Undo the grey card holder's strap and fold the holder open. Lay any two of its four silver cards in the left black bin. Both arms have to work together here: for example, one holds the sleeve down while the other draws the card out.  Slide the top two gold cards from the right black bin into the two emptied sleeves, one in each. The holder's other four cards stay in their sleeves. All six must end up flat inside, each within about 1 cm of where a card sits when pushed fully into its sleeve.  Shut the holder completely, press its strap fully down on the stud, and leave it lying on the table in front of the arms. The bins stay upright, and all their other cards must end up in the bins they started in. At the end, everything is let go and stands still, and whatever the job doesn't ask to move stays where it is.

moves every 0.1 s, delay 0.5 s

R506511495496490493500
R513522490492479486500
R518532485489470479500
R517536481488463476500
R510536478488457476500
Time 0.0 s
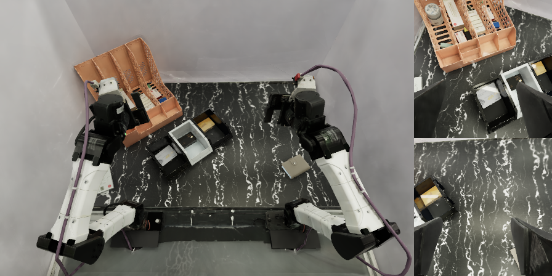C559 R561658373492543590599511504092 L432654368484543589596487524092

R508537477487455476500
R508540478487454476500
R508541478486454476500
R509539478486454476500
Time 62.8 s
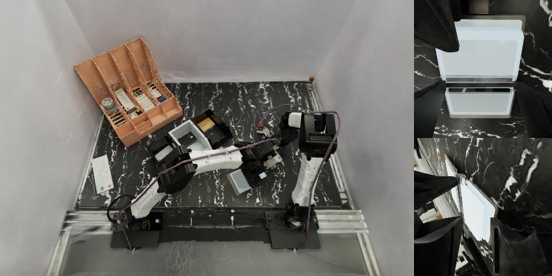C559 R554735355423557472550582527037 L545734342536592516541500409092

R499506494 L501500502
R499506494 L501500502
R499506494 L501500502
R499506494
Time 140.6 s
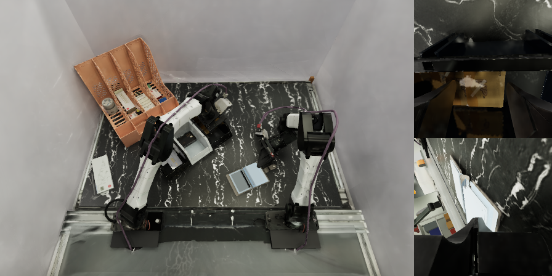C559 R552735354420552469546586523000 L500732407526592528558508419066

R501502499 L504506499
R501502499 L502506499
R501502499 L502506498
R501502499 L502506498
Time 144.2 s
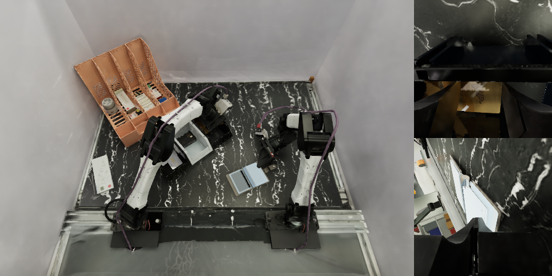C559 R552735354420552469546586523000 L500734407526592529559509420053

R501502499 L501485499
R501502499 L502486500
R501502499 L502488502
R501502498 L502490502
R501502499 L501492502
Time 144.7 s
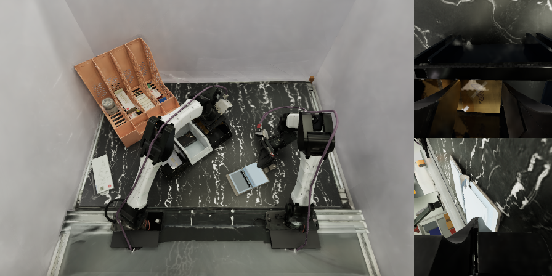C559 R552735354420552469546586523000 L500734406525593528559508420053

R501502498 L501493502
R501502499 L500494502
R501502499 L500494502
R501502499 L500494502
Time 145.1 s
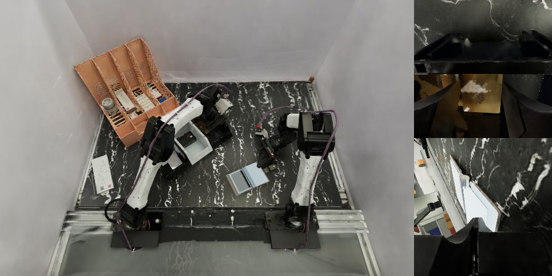C559 R552735354420552469546586523000 L501732406525593528559508420053

R501502498 L500494502
R501502499 L500495502
R501502499 L500497502
R501502499
R501502499
R501502499
R501502498
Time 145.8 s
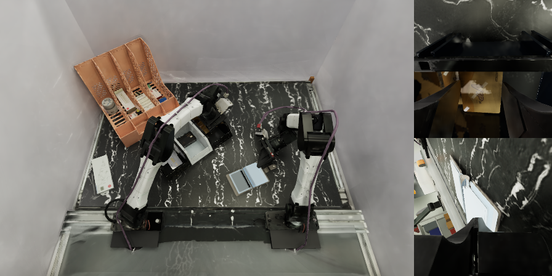C559 R552735354420552469546586523000 L501731406525592528559508420053

R501502499
R501502499
R501502499
R501502499
R501502498 L501490500
R501502498 L502480501500500499500
R501502499 L502470500501500498500
R501502499 L500467498
R501502499 L497470493498501500500
R501502499 L498466493498501499500
R501502499 L504466478497499500500
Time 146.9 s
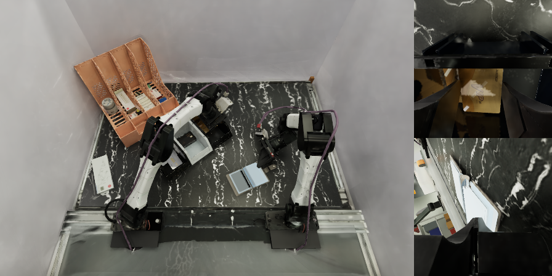C559 R552735354420552469546586523000 L501728407526592530560509420053

R501502499 L509467462496498500500
R501502499 L515474445494487500500
R501502498 L521478435495477500500
R501502499 L522488432494468500500
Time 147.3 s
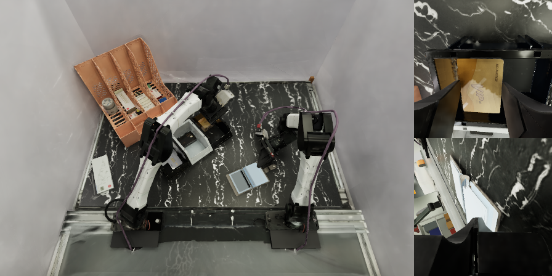C559 R552735354420552469546586523000 L503717409529590534560511421053

R501502499 L520498435494462500500
R501502499 L516508439493457500500
R501502499 L512513441493455501500
R501502499 L511516441494454501500
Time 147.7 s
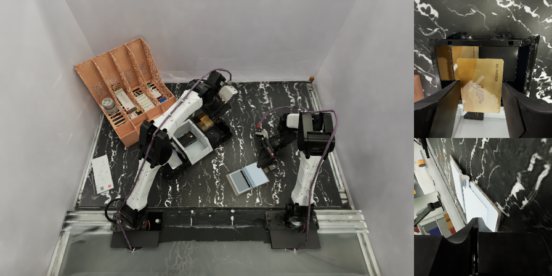C559 R552735354420552469546586523000 L508705398529589536565509424053

R501502499 L511516441495454501500
R501502499 L511520441496454501500
R501502499 L510524443496454502500
R501502499 L510532448496454503500
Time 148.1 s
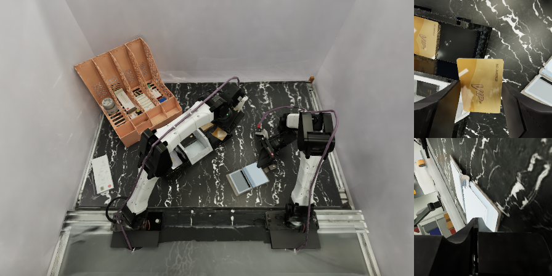C559 R552735354420552469546586523000 L520702376519589541587504452053

R501502499 L510541452496454504500
R501502499 L505554459496456506500
R501502499 L499559465496458507500
R501502499 L495556476498468508500
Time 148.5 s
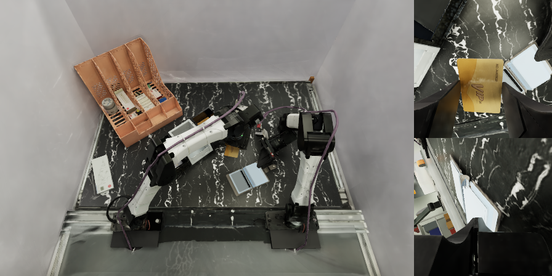C559 R552735354420552469546586523000 L527703359509590542598499482053

R501502499 L493552485499476507500
R501502499 L489548492500485508500
R501502499 L487548496500491509500
R501502499 L488542499500495509500
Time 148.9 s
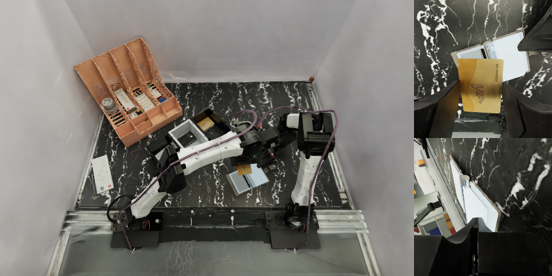C559 R552735354420552469546586523000 L534712344497592539598496519053

R501502499 L490535501500497508500
R501502499 L489534501500498508500
R501502498 L487537500500499509500
R501502499 L486540499500499510500
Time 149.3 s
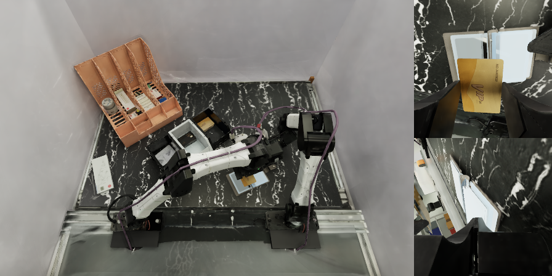C559 R552735354420552469546586523000 L535721340490593537593496536053

R501502498 L487538500500499510500
R501502499 L487534500500499509500
R501502499 L486534499500499510500
R501502499 L484532499500499511500
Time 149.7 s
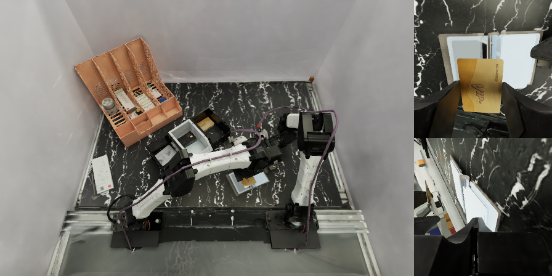C559 R552735354420552469546586523000 L536725340491593537592494538053

R501502498 L485528499500499510500
R501502499 L484527499500500510500
R501502499 L483527499499500511500
R501502499 L483526498499500511500
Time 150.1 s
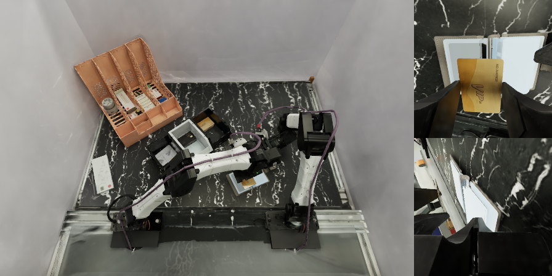C559 R552735354420552469546586523000 L536728340491592537592494538053

R501502499 L483524498499500511500
R501502499 L484522498499500510500
R501502499 L487516498500500508500
R501502498 L491507499500500505500
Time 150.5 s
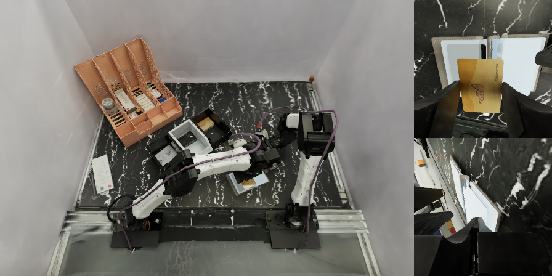C559 R552735354420552469546586523000 L537729340491592537592493539053

R501502498 L495500499
R501502499 L497497499
R501502498 L499497499
R501502499 L500497499
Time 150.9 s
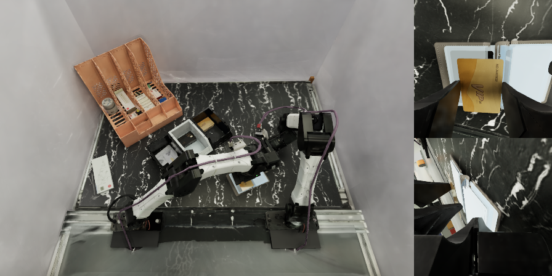C559 R552735354420552469546586523000 L534735340485592537592500539053

R501502499 L501498499
R501502499 L501498500
R501502499 L501498500
R501502499 L501498500
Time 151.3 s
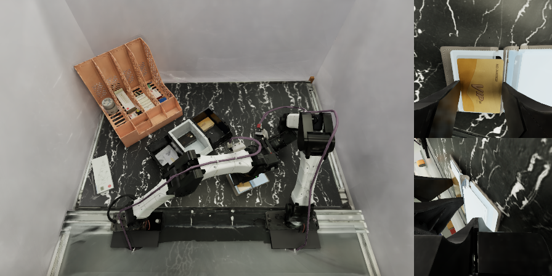C559 R552735354420552469546586523000 L532736340483591537592502539053

R501502499 L501498500
R501502499 L501498500
R501502498 L501498500
R501502499 L501498500
R501502499 L500498501
R501502499 L499498502
R501502499 L498498501500500499514
R501502499 L497498501500500499509
R501502499 L497498501500500499506
R501502499 L499497501
R501502499 L499492501
R501502498 L499487501
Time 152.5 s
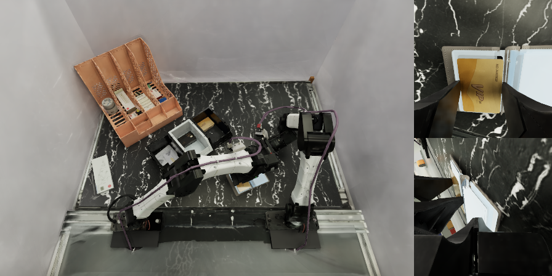C559 R552735354420552469546586523000 L532736340482591537592502539055

R501502498 L499482501
R501502498 L499477501
R501502499 L500475501500514499531
R501502498 L502475502500528498531
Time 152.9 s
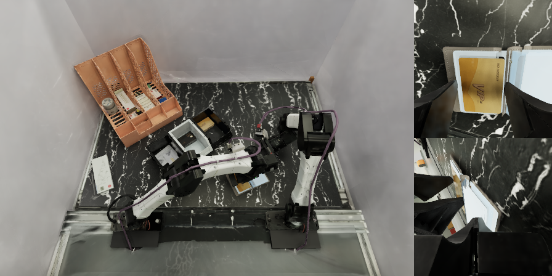C559 R552735354420552469546586523000 L532736340482591537592502539062

R502502498 L503477502500541497522
R501502498 L507478503501548496500
R501502498 L514479503501552494500
R501502498 L518482504501554493500
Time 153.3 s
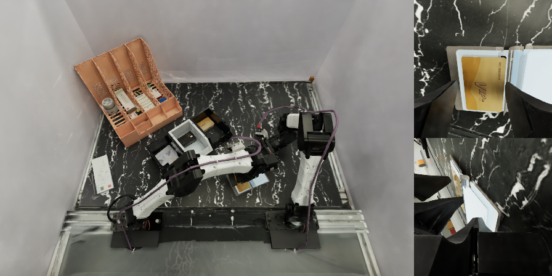C559 R552735354420552469546586523000 L531734340481591537592504538069

R501502498 L519484503500555493500
R501502499 L519485502500555493500
R501502498 L520488503500555493500
R501502498 L520491502501555492500
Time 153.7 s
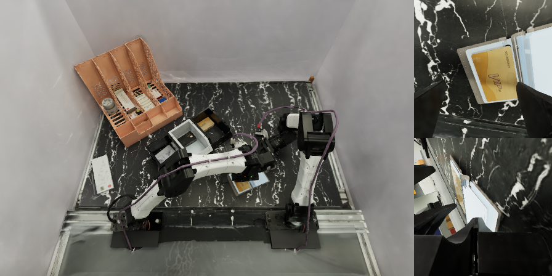C559 R552735354420552469546586523000 L528729339493592539600507502092

R501502498 L520494501501552492500
R501502498 L519495501501549492500
R501502499 L520493502501542491500
R501502498 L519492503501537490500
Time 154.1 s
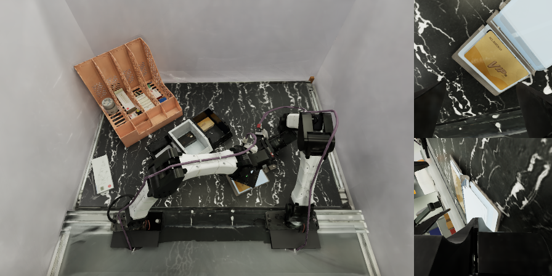C559 R552735354420552469546586523000 L529728337513593533586506449092

R501502498 L518490503501528490500
R501502498 L517489504501521490500
R501502499 L516487504501514490500
R501502498 L515487504501510490500
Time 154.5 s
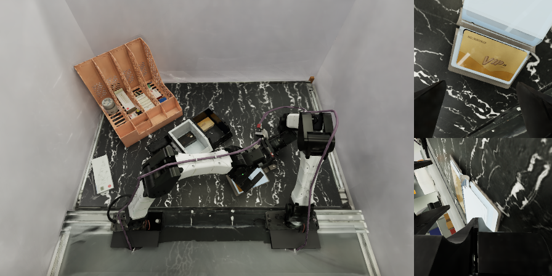C559 R552735354420552469546586523000 L529730336523594523561505421092

R501502498 L514488505501506491500
R501502499 L513488505501505491500
R501502498 L513488505501504491500
R501502498 L512488505501503491500
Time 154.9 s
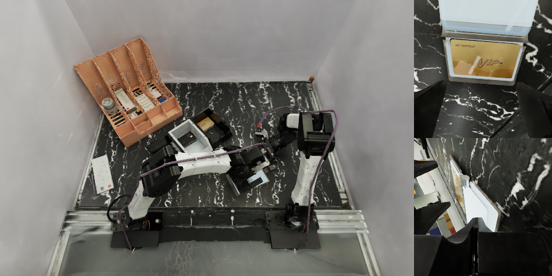C559 R552735354420552469546586523000 L530731336528594517544503410092

R501502498 L510491504501502493500
R501502498 L507496502500501496500
R501502498 L503501500
R501502498 L500503499
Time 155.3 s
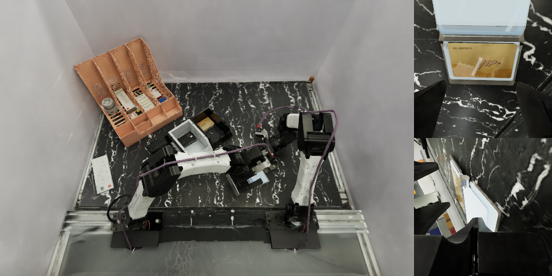C559 R552735354420552469546586523000 L531730336531594516540502408092

R501502498 L499503499
R501502498 L499503500
R501502498 L498503500
R501502498 L499503500
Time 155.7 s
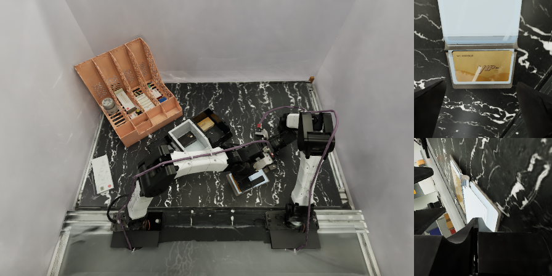C559 R552735354420552469546586523000 L534727337538591516538500408092

R501502498 L499503500
R501502498 L499503500
R502502498 L499503500
R501502499 L499503500
R501502498 L495508498500499500500
R501502498 L492513497500498499500
R501502498 L491518496501498498500
R501502498 L494514497501498496500
R501502498 L502504500502498493500
R501502498 L508497503503498491500
R501502498 L509494503503498491500
R501502498 L508495503503498492500
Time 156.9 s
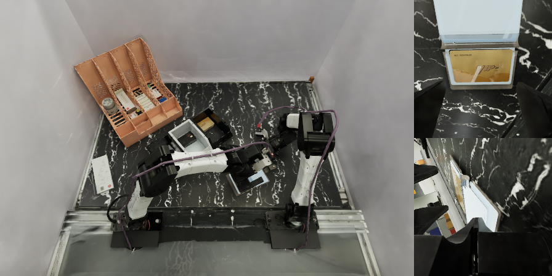C559 R552735354420552469546586523000 L531732335535593514538500408092

R501502498 L506497502502498494500
R501502498 L506498502502498495500
R501502498 L505500502502498495500
R502502498 L504502501502498496500
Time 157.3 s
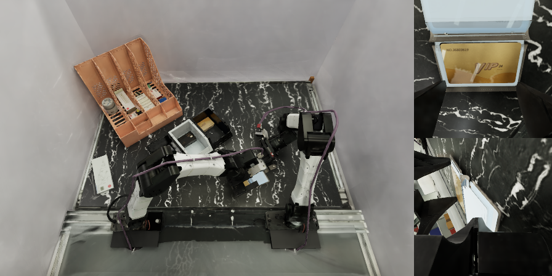C559 R552735354420552469546586523000 L529736335537592515539500408092

R501502498 L503503501501498497500
R501502498 L503503501501498497500
R501502498 L503503501501499498500
R501502498 L502503501
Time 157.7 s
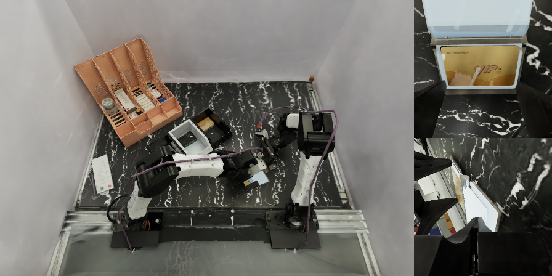C559 R552735354420552469546586523000 L530736335539591516539500408092

R501502498 L502503500
R501502498 L502503500
R501502498 L501503500
R501502498 L501503500
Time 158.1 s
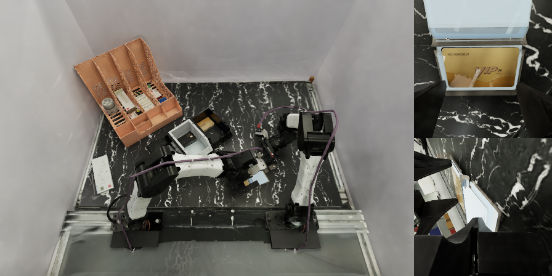C559 R552735354420552469546586523000 L531736335540590516539499408092

R501502498 L501503500
R501502498 L501503500
R501502498 L500503500
R502502498 L500503500
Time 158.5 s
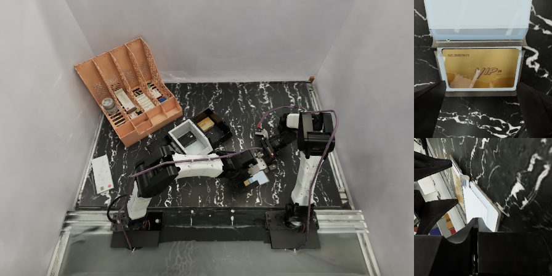C559 R552735354420552469546586523000 L531736335540590517539499408092

R501502498 L499503499
R501502498 L499503499
R501502498 L499503499500499500495
R501502498 L499503499500499500495
